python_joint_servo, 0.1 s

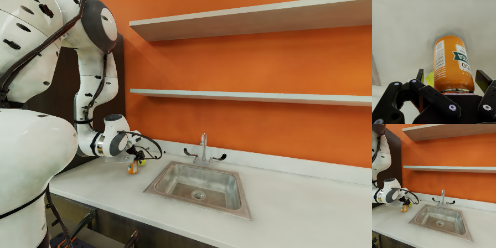R joints 18 20 -3 -153 1 205 -3, 513 126 178, 51 11 -85, -25 97 -2, 86. Camera -94 -348 539, 95 25 -15, 27 -96 5
arm.servo_j([0.310, 0.348, -0.060, -2.677, 0.018, 3.582, -0.056])
arm.gripper.move(0.086)

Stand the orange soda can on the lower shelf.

arm.servo_j([0.292, 0.349, -0.052, -2.685, -0.017, 3.607, -0.018])
arm.gripper.move(0.074)
